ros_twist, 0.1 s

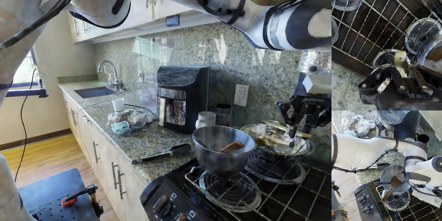R 673 -325 209, 7 5 -100, -58 81 0, 26. Camera 134 -414 420, 59 74 -33, 78 -62 -1

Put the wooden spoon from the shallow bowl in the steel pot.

twist: {linear: {x: -0.132, y: -0.028, z: 0.037}, angular: {x: 0.02, y: -0.01, z: 0.53}}
gripper: {position: 0.000}
